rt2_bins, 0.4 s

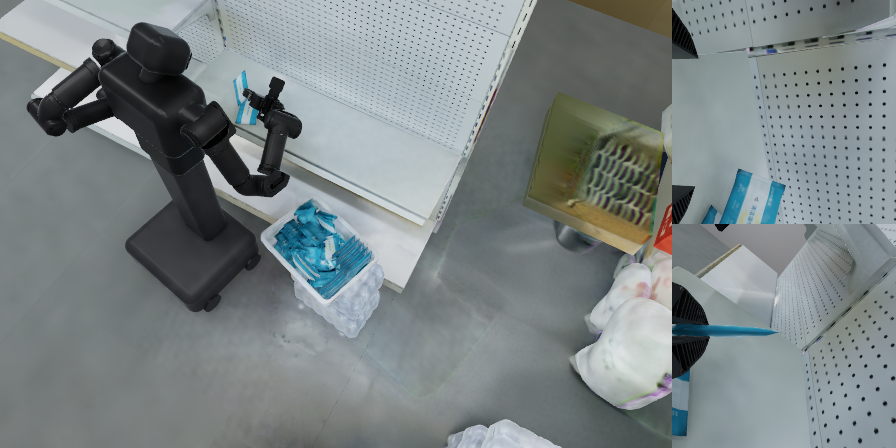R 374 8 97, 22 92 -32, 63 -38 -67, 8. L 263 233 112, 95 -13 -27, -15 -99 -3, 94. Camera -527 -1177 1715, 37 28 -89, 64 -77 2

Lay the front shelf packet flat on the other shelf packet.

0 94 95 117 146 183 76 255 128 128 128 128 128 128 0
